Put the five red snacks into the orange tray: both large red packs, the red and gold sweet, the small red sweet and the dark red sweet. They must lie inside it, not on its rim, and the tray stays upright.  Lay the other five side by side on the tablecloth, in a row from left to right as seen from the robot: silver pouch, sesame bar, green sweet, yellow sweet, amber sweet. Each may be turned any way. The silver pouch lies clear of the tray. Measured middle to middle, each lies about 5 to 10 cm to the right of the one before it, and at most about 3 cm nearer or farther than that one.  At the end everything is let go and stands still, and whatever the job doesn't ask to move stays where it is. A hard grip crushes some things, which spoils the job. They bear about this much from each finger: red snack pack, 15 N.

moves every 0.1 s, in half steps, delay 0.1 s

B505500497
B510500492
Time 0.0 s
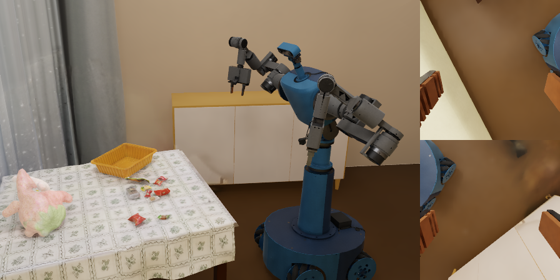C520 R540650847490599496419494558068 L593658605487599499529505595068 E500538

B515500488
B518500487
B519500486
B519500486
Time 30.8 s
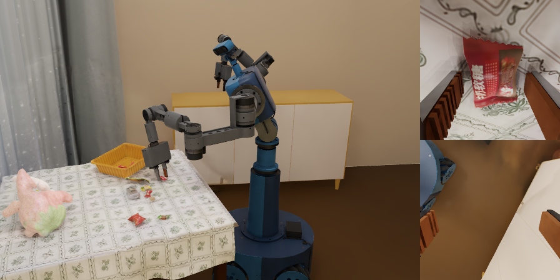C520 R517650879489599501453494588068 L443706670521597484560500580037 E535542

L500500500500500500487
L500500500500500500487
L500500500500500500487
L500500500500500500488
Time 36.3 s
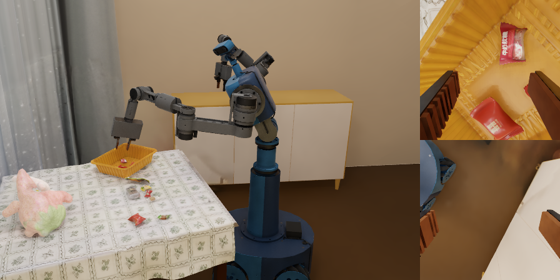C520 R517650879489599501452494588068 L388684713471595511591525532045 E535542

L497486492
hold
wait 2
L497502488
L485504450498496499500
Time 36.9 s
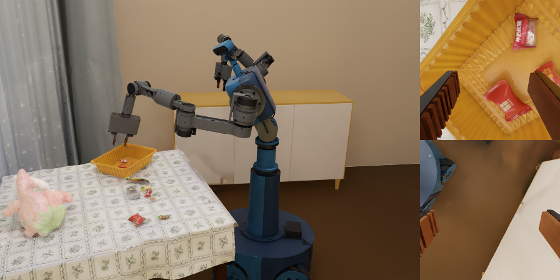C520 R517650879489599501452494588068 L387679709470595510591525534045 E535542

L470506398494490498500
L463510347492484494500
L470516306493482491500
L490520276494478489500
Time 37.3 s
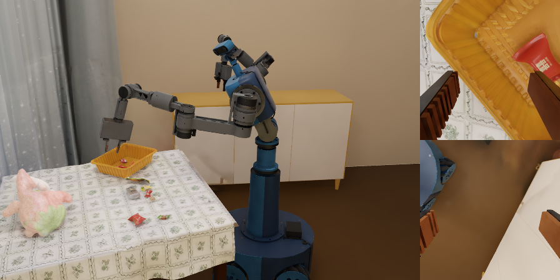C520 R517650879489599501453494588068 L381681685473596504589524539045 E535542

L514524254495476487500
L544528245496476485500
L574530249497476481500
L601532263499476482500
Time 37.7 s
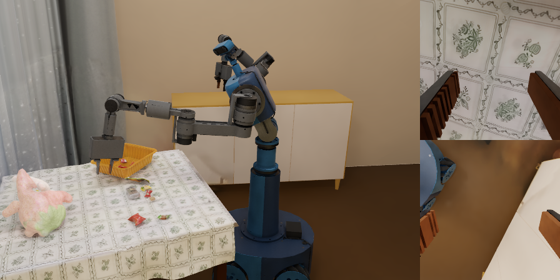C520 R517650879489599501453494588068 L386686634483598497584516552045 E535542

L621530288503476484500
L632528317504480484500
L631524356505482487500
L616520391507484490500
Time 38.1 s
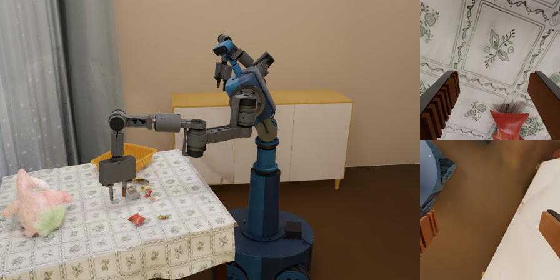C520 R517650879489599501453494588068 L411692592495600497577506564045 E535542

L591514424505488493500
L555508458503494497500
L521504483
L503502497
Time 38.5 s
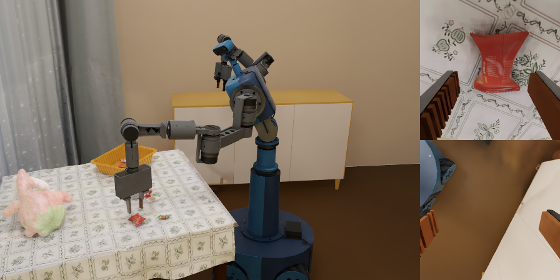C520 R517650879489599501452494588068 L428695578499600500572501570045 E535542

hold
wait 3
L499524502
L504566502
L506574501
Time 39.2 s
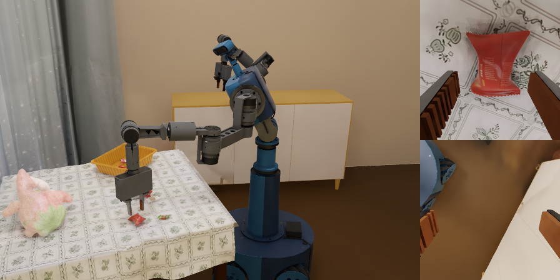C520 R517650879489599501452494588068 L428699578499600500572500569045 E535542

L504538500
L502510501
hold
hold
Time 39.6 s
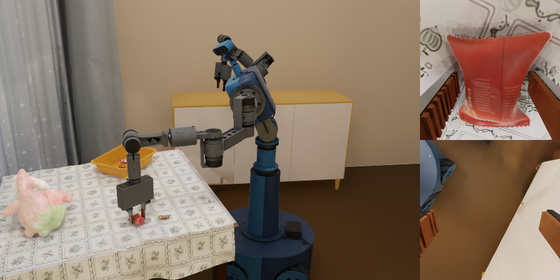C520 R517650879489599501452494588068 L429706579500600500572500569045 E535542

hold
L500500500500498500495
L500500500500498500495
L500500500500500500495
L500500500500500500495
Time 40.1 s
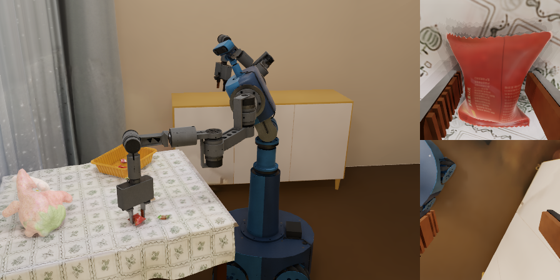C520 R517650879489599501452494588068 L429706578500600500572500570041 E535542

L499500502500500500495
L499500502500500500495
L500500500500500500495
L500500500500500500495
